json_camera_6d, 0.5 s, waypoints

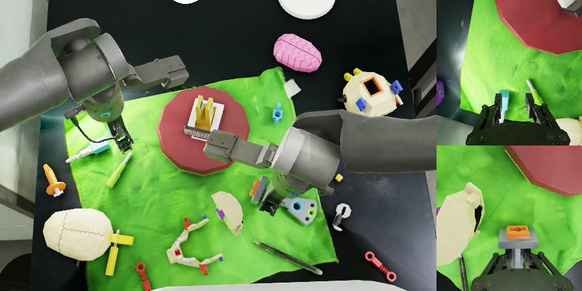R 91 87 892, -9 27 96, 39 -88 28, 16. L -177 -16 889, -6 32 95, 54 81 -24, 34. Camera 891, 0 -31 -95
{"right": {"position": [0.091, 0.087, 0.892], "rotation": [-0.915, -0.403, 0.026, 0.393, -0.876, 0.280], "gripper": 0.016}, "left": {"position": [-0.177, -0.016, 0.889], "rotation": [0.841, -0.493, 0.223, 0.538, 0.810, -0.235], "gripper": 0.034}}

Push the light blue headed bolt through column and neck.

{"right": {"position": [0.091, 0.087, 0.892], "rotation": [-0.915, -0.403, 0.026, 0.393, -0.876, 0.280], "gripper": 0.000}, "left": {"position": [-0.204, -0.019, 0.890], "rotation": [0.840, -0.357, 0.409, 0.481, 0.838, -0.257], "gripper": 0.033}}
